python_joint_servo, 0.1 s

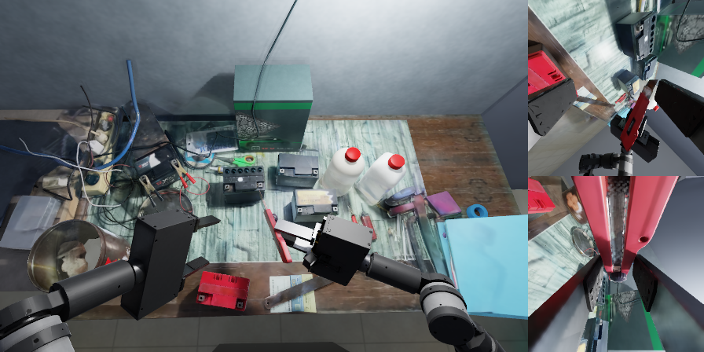R joints 138 -95 51 70 73 -37 66, 528 30 211, 38 92 -10, 34 -4 94, 31. L joints -134 -84 125 -110 -38 99 -120, 509 183 213, 41 -49 -77, 77 -27 58, 86. Camera 403 74 773, 41 -1 -91, -1 -100 1
right.servo_j([2.406, -1.663, 0.889, 1.223, 1.282, -0.638, 1.143])
right.gripper.move(0.031)
left.servo_j([-2.342, -1.464, 2.182, -1.925, -0.665, 1.720, -2.095])
left.gripper.move(0.086)

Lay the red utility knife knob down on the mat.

right.servo_j([2.409, -1.663, 0.889, 1.227, 1.277, -0.635, 1.146])
right.gripper.move(0.000)
left.servo_j([-2.203, -1.501, 2.171, -1.948, -0.594, 1.511, -1.968])
